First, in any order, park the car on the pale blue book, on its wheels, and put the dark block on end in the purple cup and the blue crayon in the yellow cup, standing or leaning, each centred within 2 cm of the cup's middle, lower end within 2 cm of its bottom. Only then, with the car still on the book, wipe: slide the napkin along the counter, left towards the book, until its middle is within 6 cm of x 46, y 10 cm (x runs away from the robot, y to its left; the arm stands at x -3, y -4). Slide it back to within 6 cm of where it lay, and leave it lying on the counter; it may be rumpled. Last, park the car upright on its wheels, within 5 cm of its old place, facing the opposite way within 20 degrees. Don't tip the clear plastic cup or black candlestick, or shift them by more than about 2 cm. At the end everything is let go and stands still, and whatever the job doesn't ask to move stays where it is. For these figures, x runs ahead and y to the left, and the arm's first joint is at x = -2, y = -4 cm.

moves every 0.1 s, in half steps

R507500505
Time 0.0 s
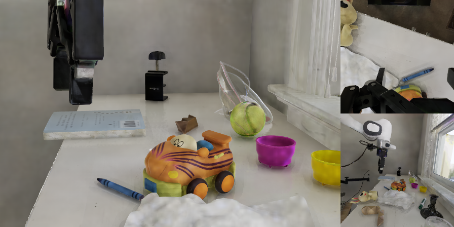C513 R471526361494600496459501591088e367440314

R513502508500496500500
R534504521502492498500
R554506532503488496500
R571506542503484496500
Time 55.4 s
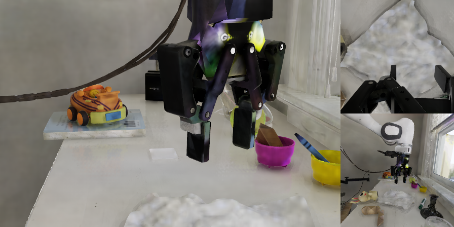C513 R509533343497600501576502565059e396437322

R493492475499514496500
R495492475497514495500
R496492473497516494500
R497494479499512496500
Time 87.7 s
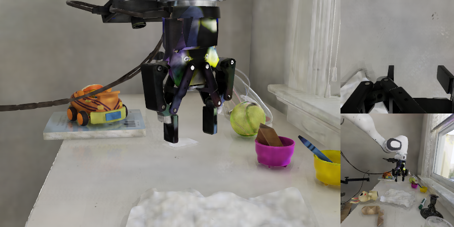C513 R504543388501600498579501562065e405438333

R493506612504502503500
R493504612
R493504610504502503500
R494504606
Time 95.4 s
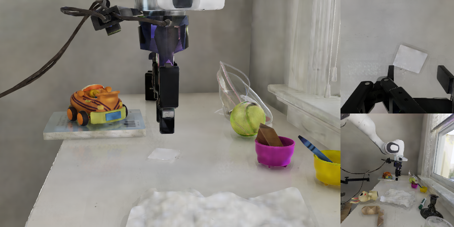C513 R495545409500600500490500599065e407439338

R497504495
R496502497
hold
hold
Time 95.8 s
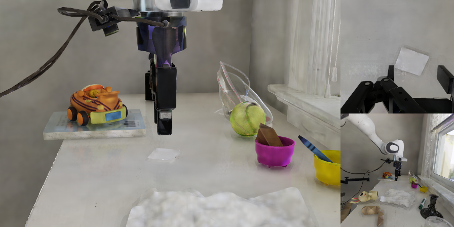C513 R495546408500600500490500599065e406439338

hold
R504502503
R504502503
R504502503
R504502503
R504502503
R504502503
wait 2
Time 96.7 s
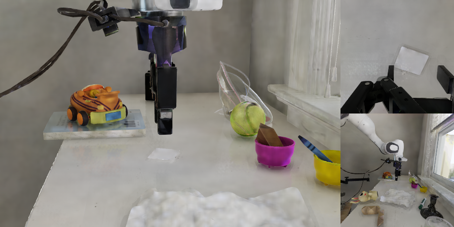C513 R495545408500600500489500599065e406439338

hold
R502496500500496502500
R502490500500490502500
R500476500500474502500
R500460502500462502500
R497444504500452502500
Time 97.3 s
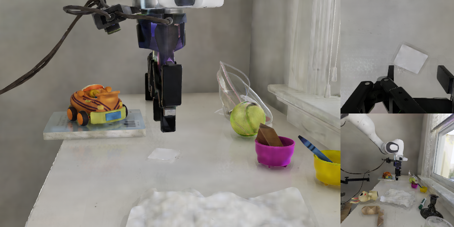C513 R495544409501600500477500597065e405439338

R493434505498446502500
R486434510497444504500
R482436516497442504500
R475444523497442504500
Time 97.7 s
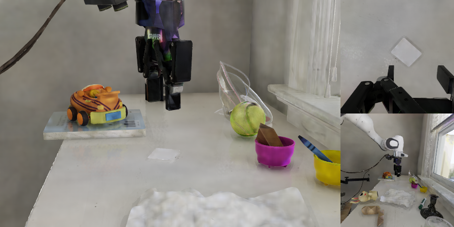C513 R495536410502600501451500587065e403438336

R470448528497442504500
R465458536497442506500
R462464539497440506500
R462472541497440506500
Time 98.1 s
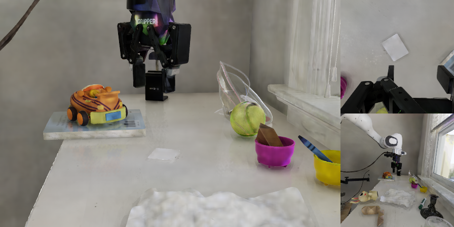C513 R491531415502600501428500569065e401438337

R462478543495442503500
R462484543495442503512
R462488545495442503512
R464492544495440503522
